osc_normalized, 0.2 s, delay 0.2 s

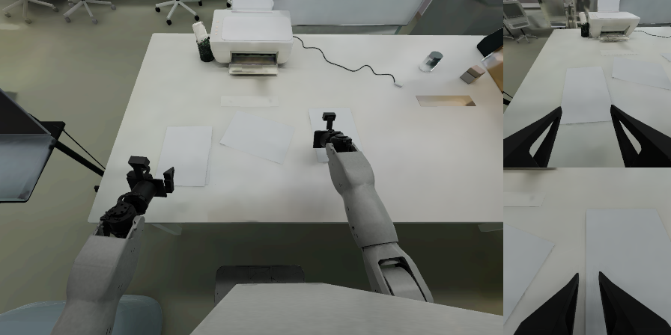R 682 -246 53, 71 2 -70, 2 -100 -1, 31. L 459 350 181, 88 -8 -47, -9 -100 0, 79. Base. Head 0 63. Camera 164 60 787, 45 -1 -89, -1 -100 1

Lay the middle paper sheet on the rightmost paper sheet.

[-0.007, -0.031, -0.006, -0.016, 0.006, 0.004, 0.28, 0.000, 0.000, 0.000, 0.000, 0.000, 0.000, -0.78, 0.000, 0.000, 0.000, 0.000, 0.000]
